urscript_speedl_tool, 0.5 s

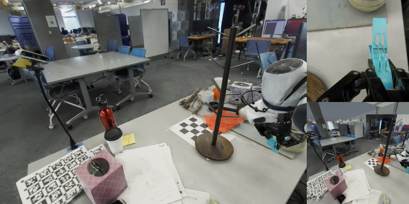R 433 430 428, 33 93 16, 52 -4 -85, 23. Camera 539, -3 46 89, 100 6 0

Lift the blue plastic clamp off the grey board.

speedl(in_tool([-0.081, 0.025, 0.015, -0.02, 0.71, 0.06]), a=5)
rq_move(255)
